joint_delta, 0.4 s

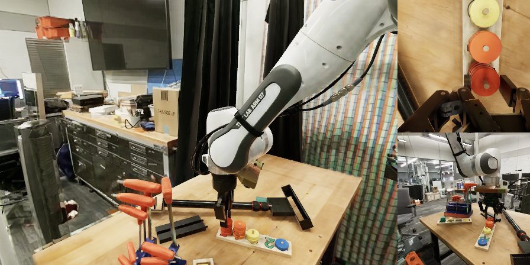R joints -11 10 9 -135 -6 142 -22, 494 -25 58, -7 -4 -100, -39 92 -1, 36. Camera 132 450 497, 68 -68 -26, -71 -71 -1

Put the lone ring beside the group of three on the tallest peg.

R499493506509506472489521
